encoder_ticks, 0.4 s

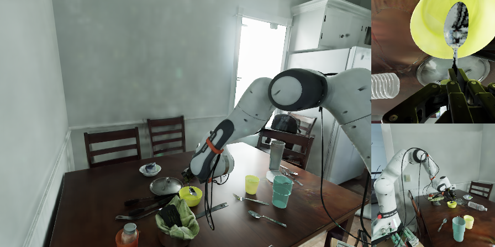R joints -11 38 1 -115 12 185 -8, 704 -154 106, 50 -11 -86, 23 97 1, 9. Camera 190 546 622, 59 -77 -24, -79 -61 3
1918,2484,2062,743,2186,4151,1960,9

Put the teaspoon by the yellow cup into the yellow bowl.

1882,2544,2100,766,2171,4213,1953,0
